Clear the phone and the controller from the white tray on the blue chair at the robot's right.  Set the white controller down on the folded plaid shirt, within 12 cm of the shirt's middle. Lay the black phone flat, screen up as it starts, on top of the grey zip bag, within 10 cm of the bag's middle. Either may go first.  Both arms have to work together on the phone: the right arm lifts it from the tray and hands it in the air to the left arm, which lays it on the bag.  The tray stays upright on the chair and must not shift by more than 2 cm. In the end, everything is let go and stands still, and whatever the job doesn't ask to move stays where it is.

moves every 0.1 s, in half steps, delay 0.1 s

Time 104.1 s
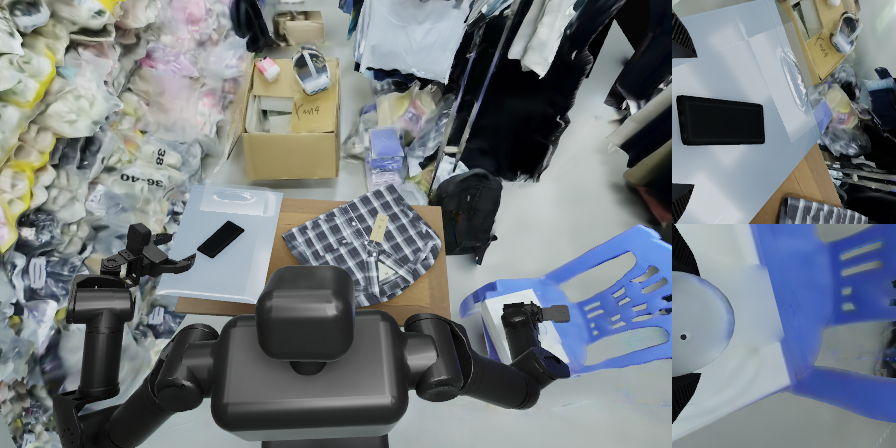C561 R671842332554584496494499400075e604736278 L392760376549559564579500439095e374740256

R452390535506468496490
R437394542506458494490
R427396547506454494490e518426441
R425398547506454496490e504442438
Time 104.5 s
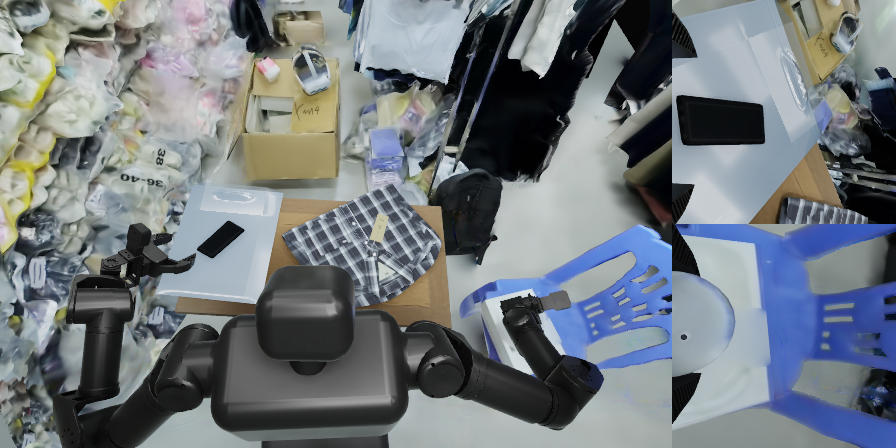C561 R662821339556582512517502402075e612719266 L392760376549559564579500439095e374740256

R429396545508456495490
R429394547510454495490
R427396547510454497490
R429394547510456495490
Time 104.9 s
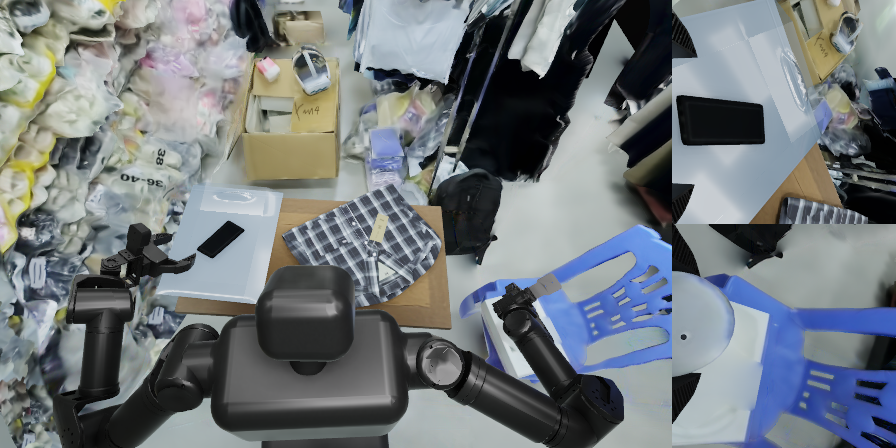C561 R647801347551579533548505412075e612708254 L392760376549559564579500439095e374740256

R429392549510456495490
R429392547510454497490
R431392549510454497490e486476467
R431390549512456497490e488482475
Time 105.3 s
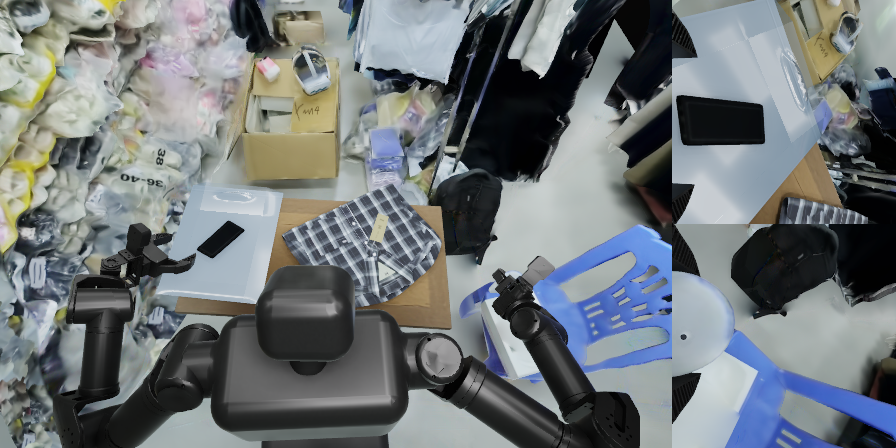C561 R632782356538577552574509433075e610701246 L392760376549559564579500439095e374740256

R429390551512456499490
R429392547510456499490
R417408545508456499490
R405424546504456500490
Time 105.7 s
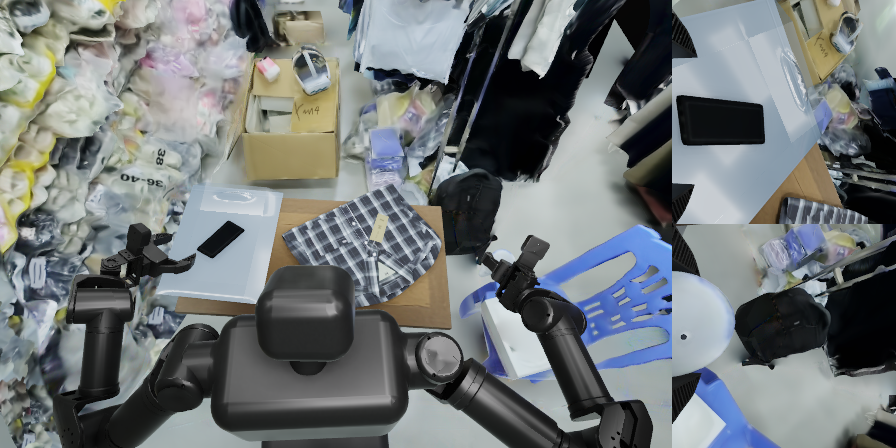C561 R617762365519573566591513460075e609697244 L392760376549559564579500439095e374740256

R385458543498456498490
R378482540496460494490
R370500534492462495490e531502576
R370500534492462495490e532502590
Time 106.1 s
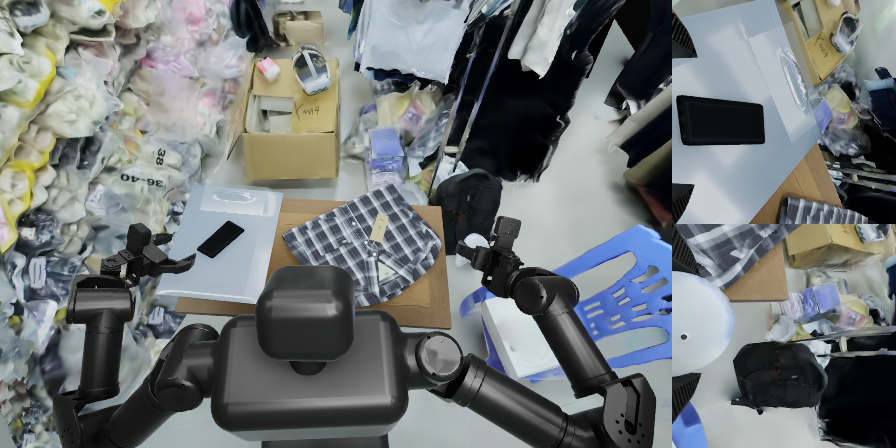C561 R597755372503574567598511484075e613694252 L392760376549559564579500439095e374740256

R370500536494462494490
R370502534492462495490
R370504532492462495490
R374502534494462492490
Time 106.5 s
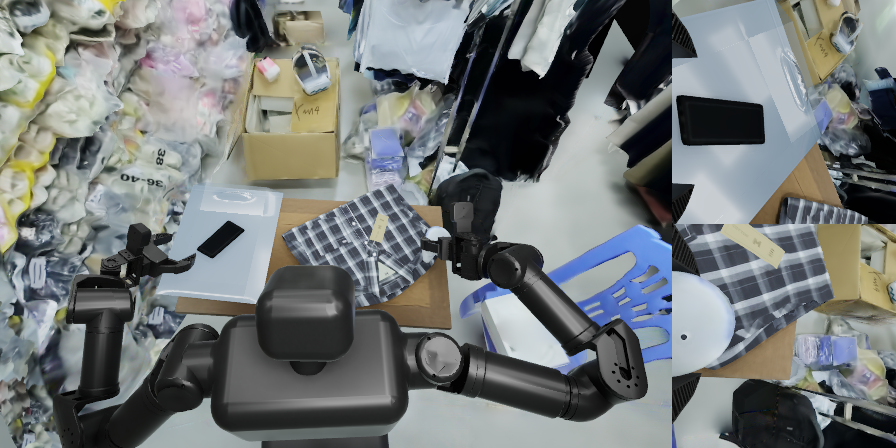C561 R568756379487579560599506513075e618693275 L392760376549559564579500439095e374740256

R376504532493464490490
R374504534495464492490
R376514528496470494490
R379524522496476494490
